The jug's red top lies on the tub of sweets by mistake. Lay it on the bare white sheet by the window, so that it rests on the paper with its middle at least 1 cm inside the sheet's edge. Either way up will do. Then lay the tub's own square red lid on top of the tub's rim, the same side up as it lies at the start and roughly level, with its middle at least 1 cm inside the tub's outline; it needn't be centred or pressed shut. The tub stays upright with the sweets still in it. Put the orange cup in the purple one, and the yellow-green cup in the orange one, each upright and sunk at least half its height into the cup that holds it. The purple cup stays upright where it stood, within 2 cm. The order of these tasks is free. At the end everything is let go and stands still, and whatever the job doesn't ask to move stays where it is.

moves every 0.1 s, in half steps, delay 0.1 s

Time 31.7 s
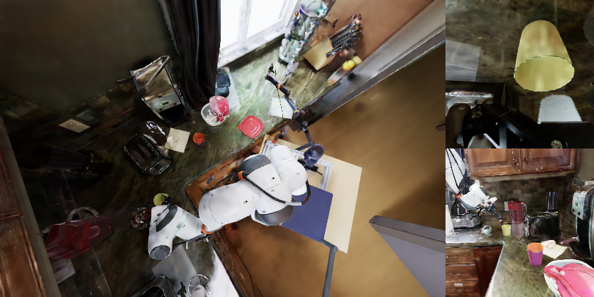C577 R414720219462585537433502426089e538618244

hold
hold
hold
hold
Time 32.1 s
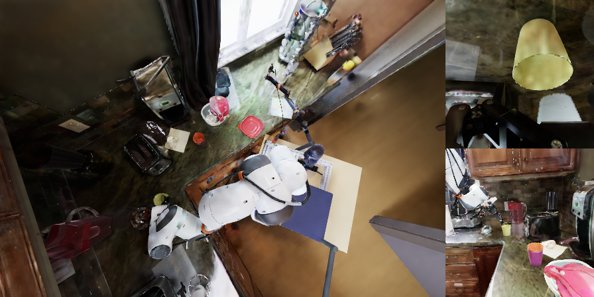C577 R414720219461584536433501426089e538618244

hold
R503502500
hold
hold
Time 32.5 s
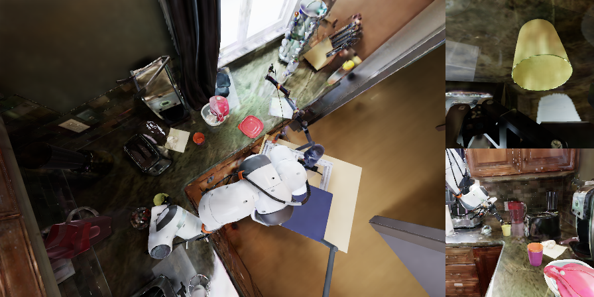C577 R414720219461585536433501426089e538618244

hold
R493518507
R484532512
R478542515
R481536512
R478530509
R479522506
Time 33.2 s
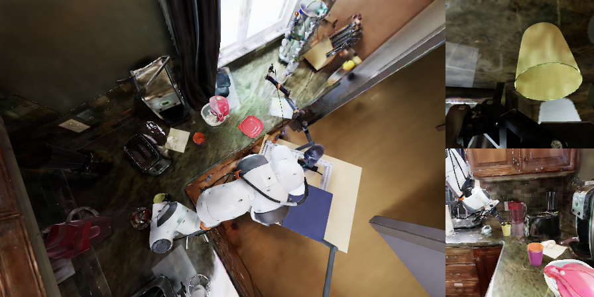C577 R413726221461585536433501425089e536620244

R477518505
R477516505
R479516504
R477514502
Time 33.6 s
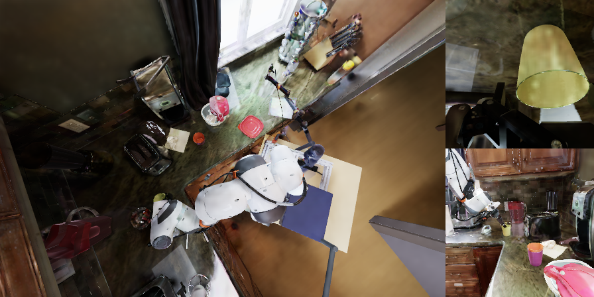C577 R411729223461585536433501425089e534622244

R477514502
R477512502
R480508502
R482504501
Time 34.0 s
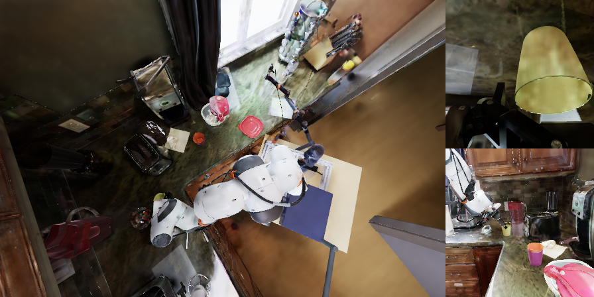C577 R411731223461585536433501425089e533623244

R484500498
R484498498
R486498497
R486498497
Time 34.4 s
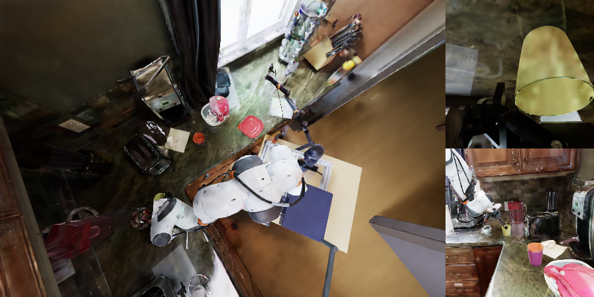C577 R410732224461585536433501425089e532623244

R487498498
R492500500
hold
hold
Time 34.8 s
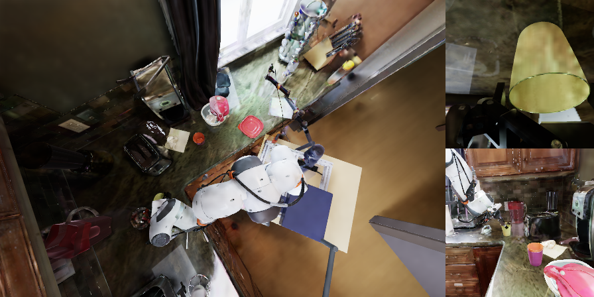C577 R408732223461585535433500425089e532624244

hold
R503498500
R503498500
R503498500
R503498500
R504498499
R504498499
R504498502
R504498502
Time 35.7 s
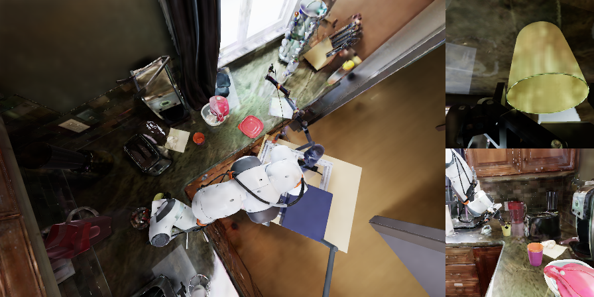C577 R408732223461585535433500425089e531624243

R503498503
R503498503
hold
hold
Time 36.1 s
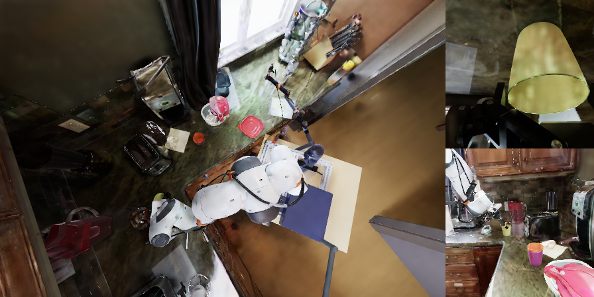C577 R408732223461585536433501426089e531624243

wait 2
R503498500500500500460
R503498500500500500460
R503496500500500500460
R503496500500500500460
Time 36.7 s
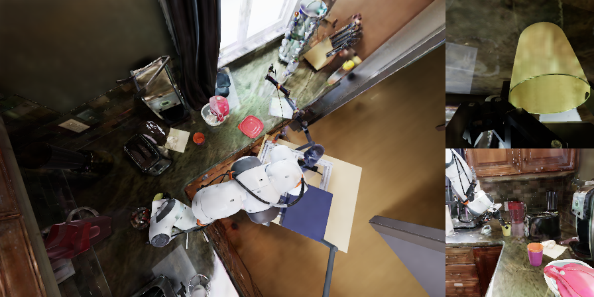C577 R408732223461585536433501426078e532624243

R504450502500500500460
R507402502500500500460
R534370507
R566360509
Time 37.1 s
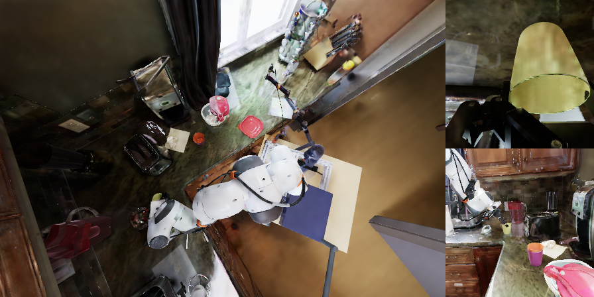C577 R408725224460584537432500426077e534622244

R603372513497498494490
R631390520496496493490
R646404524496496493490
R652408527496494493490
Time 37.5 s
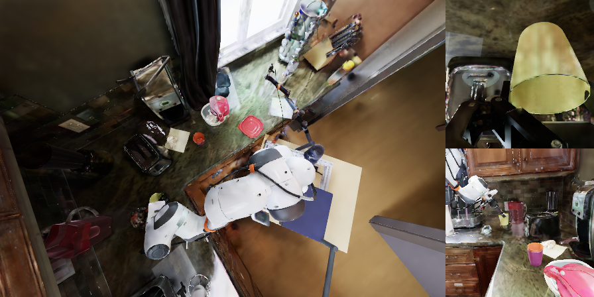C577 R417704226459583538431499427077e547611249

R655410527496494493490
R655408527496494493490
R653406526497494494490
R652406524497494494490
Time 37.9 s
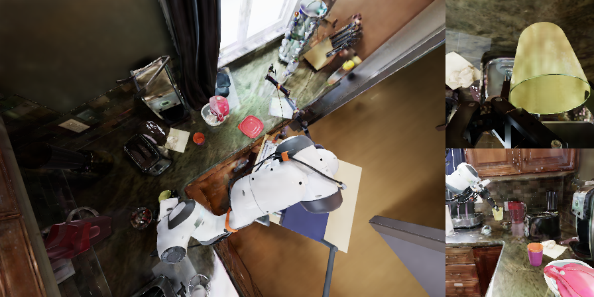C577 R436689231460583538431500428077e566602256

R613438515497494494490
R572470506497492494490
R538498500497492494490
R517516495499494493490
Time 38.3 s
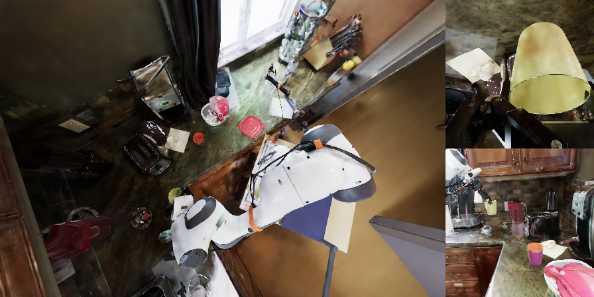C577 R450677234460584537431499428077e582599262

R509518492499494493490
R505514490499494496490
R502508490
R497504491
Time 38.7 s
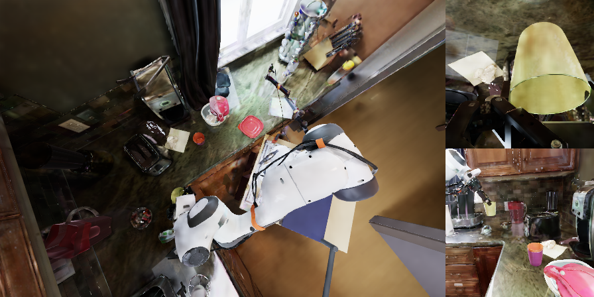C577 R453679234461584537432501427077e584599262

R495502494
R493500498
R493500501
R493500501
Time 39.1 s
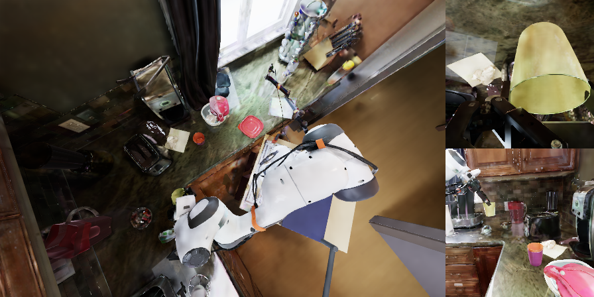C577 R453679233461585536433501426077e584599262

R494500500
hold
hold
hold
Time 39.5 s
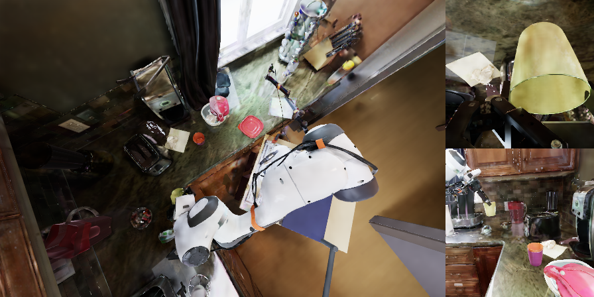C577 R452679233461585536433501426077e584599262

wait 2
R490512556500510500490e497500506
R477542695501534501490e494500517
R490582863501562501490e493500534
R495572818503552503490e496500531
R508550704503532503490e498500521
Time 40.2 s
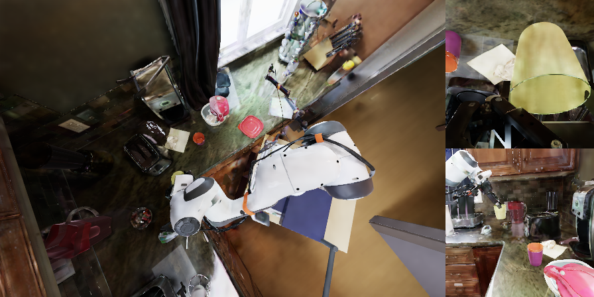C577 R449685263468585542421501439077e583599264

R551562729501540501490e505500526
R597578772501550501490e513502532
R588566736500544503490e513502529
R588558695500536503490e516502523
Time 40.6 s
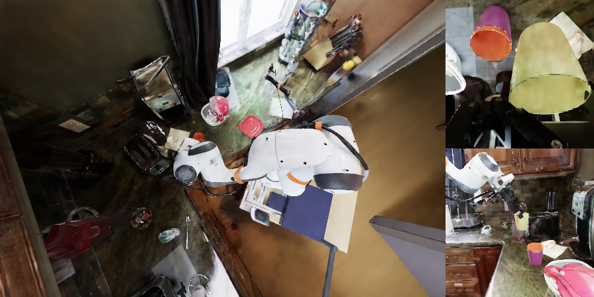C577 R457695303480585548409502458077e582599268

R550530588501518504490e511500512
R522512526503508503490
R506502497
R502500493
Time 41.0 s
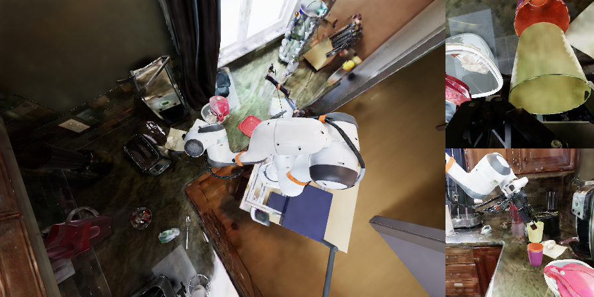C577 R465701322485586549405502469077e583599270

R502498493
R502498496
R503498494
R503498494
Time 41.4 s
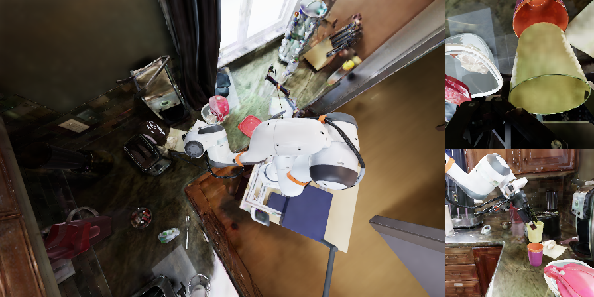C577 R465701321485585550405501469077e583599270

R503498497
R506498500
R506496503
R506498503
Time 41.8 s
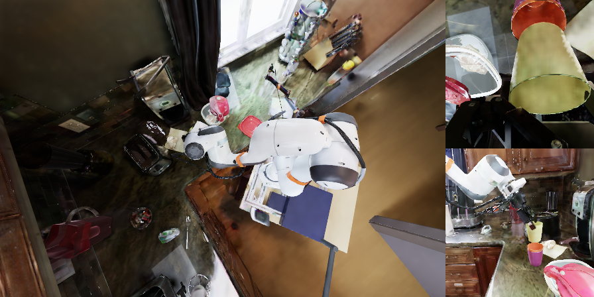C577 R465701320484585551405501469077e583599270

hold
hold
hold
hold
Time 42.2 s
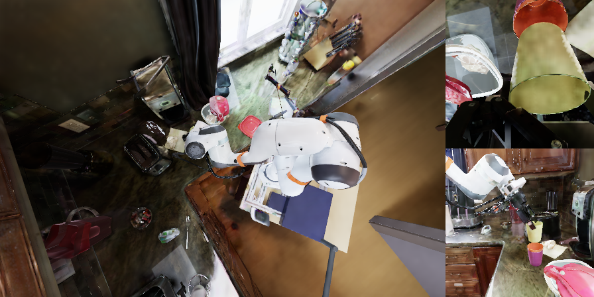C577 R465701321484585551405500470077e584599271

hold
R496530504
R494558508
R491564508
R487576507
R484574507
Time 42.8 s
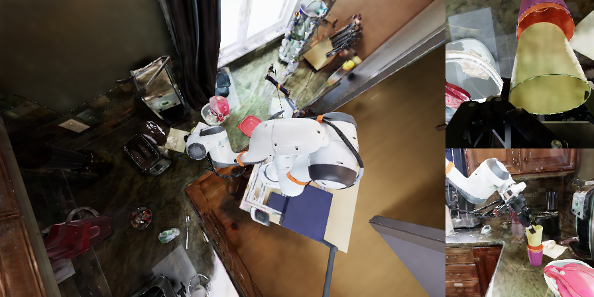C577 R466706321485585551405502469077e582599271

R484570507
R486552505
R487544507
R487538507
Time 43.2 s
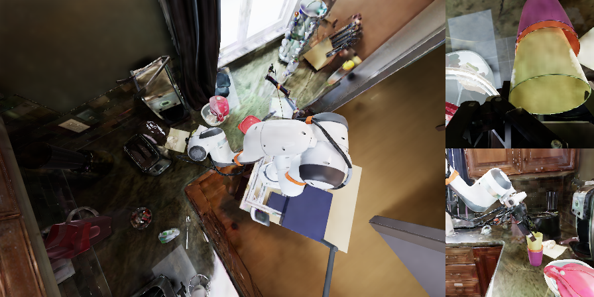C577 R466714321485585551405502469077e576600271

R488536508
R490536507
R491534508
R491532508
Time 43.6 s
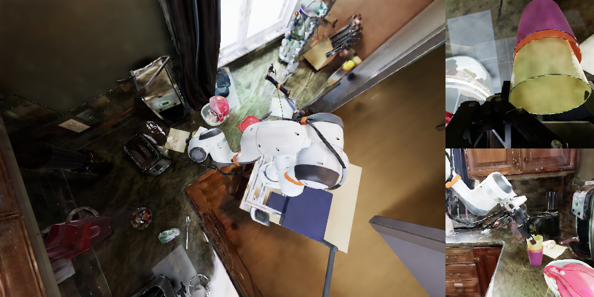C577 R465718321485585551405502469077e573600271

R491532508
R491532508
R491526508
R491520508
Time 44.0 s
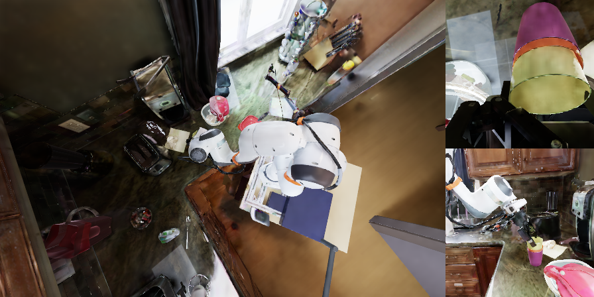C577 R465721321485584551405502469077e571601271

R491516508
R491512508
R493510507
R493506504
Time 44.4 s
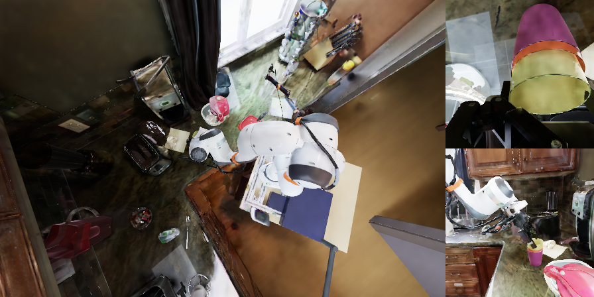C577 R465723321485585551405501469077e570601271

R493502501
R493498501
R494498500
R496498501
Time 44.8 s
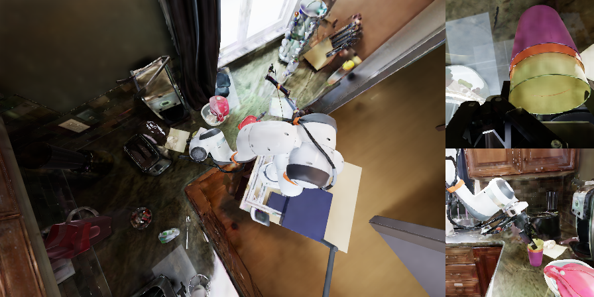C577 R465724322484585551405501469077e569601271

hold
hold
hold
hold
R503498500500500500514
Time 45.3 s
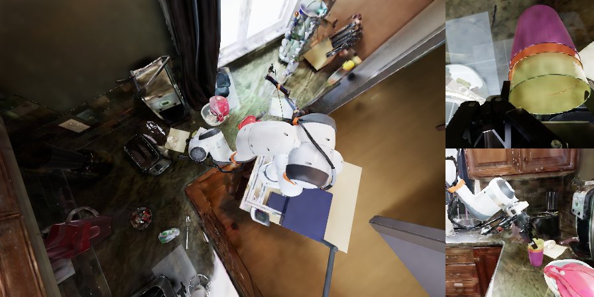C577 R464723322484585551405501469077e569601271

R503498500500500500511
R508466482500500500508
R514434465
R520398460
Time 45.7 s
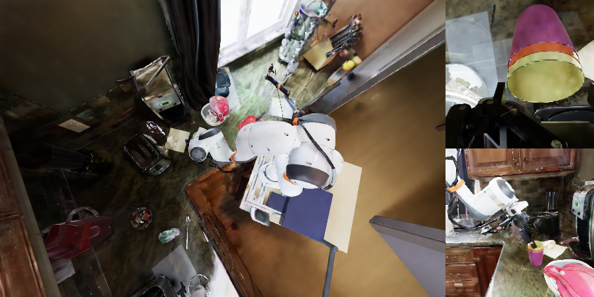C577 R463722321484585551405500469087e570601270

R528374460
R528402468
R529440475
R527478482495498494500
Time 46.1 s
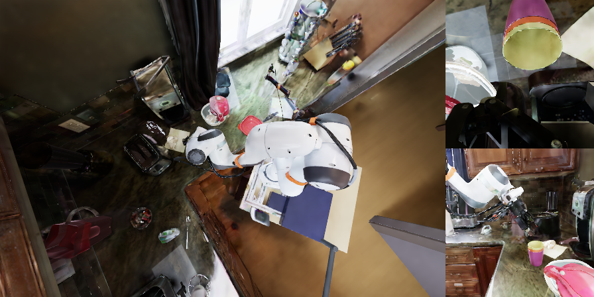C577 R463707318482583553405498470085e579600270

R526502484495498491500
R526510484495500491500
R524508485495500491500
R520504486497498494500
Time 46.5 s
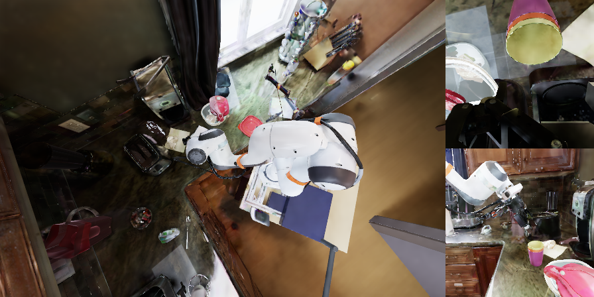C577 R465706317483584552405499470085e582599270

R513498490
R509496495
R506496500
hold
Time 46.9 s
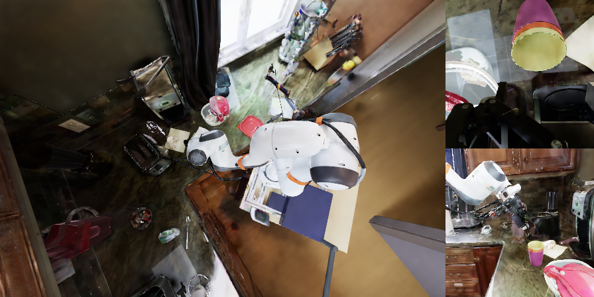C577 R466706315484585551405501469085e583599270

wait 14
R498500504e497500500
R502496517504498499500e501500499
R507488534511492498500e509500497
R517480559519486496500e517500495
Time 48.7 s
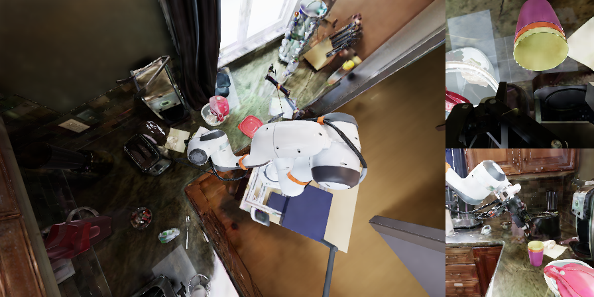C577 R467706316484584551405501469085e584599270

R529472580527480494500e527498491
R540466592533474491500e539498486
R549460596536468488500e549498479
R561454597540464484500e556498472
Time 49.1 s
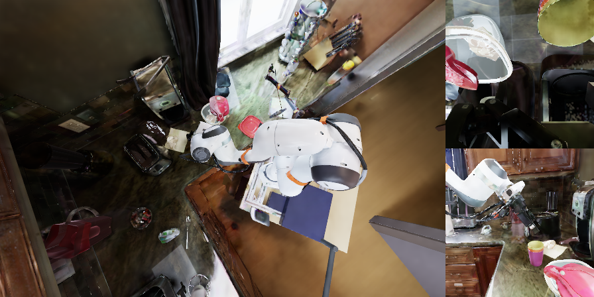C577 R470702328484577562408511462085e585599269

R571450596543460479500e562500464
R582450590546458473500e562502452
R589452583549456468500e560502444
R598458575551456460500e556504434
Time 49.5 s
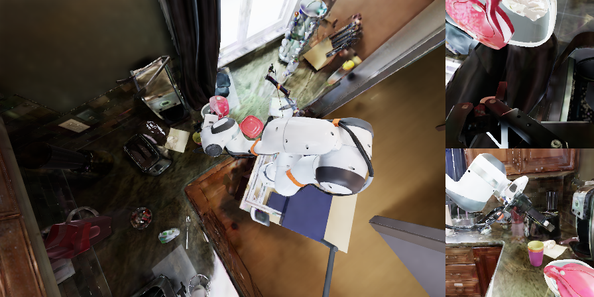C577 R479696345480563575419532451085e590599266

R604464567550456453500e547506428
R610472556547458448500e538508420
R613480547544460442500e529510415
R616490539543464438500e520512413
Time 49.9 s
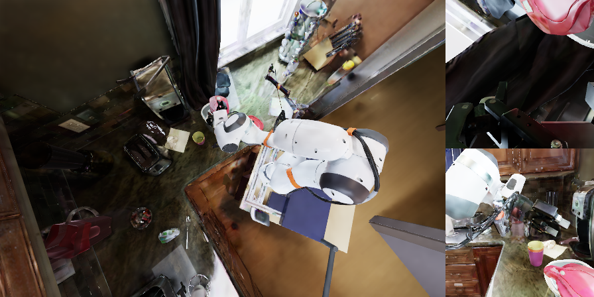C577 R491691357477549584437558449085e595599259

R617498528539466436500e511514413
R614506519533468436500e501514414
R613512512529472437500e494516418
R607516506524476438500e490516422
